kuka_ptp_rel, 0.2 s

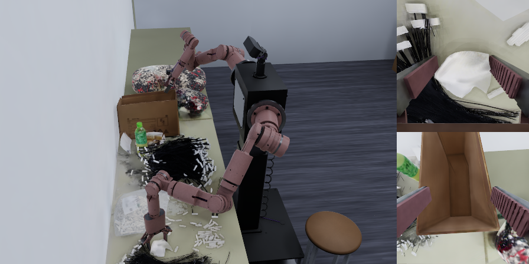R joints -68 41 134 -141 82 136 47, 393 -440 287, 53 3 -85, -2 -100 -5, 81. L joints -116 -65 117 -81 -41 89 30, 469 469 8, 0 0 -100, -90 -45 0, 73. Camera 401 1561 1343, -8 -82 -56, -99 10 0

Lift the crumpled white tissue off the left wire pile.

L: PTP_REL {A1 -0.06, A2 0.03, A3 0.00, A4 -0.03, A5 -0.05, A6 0.06, A7 0.11}
L: GRIP(32.1)
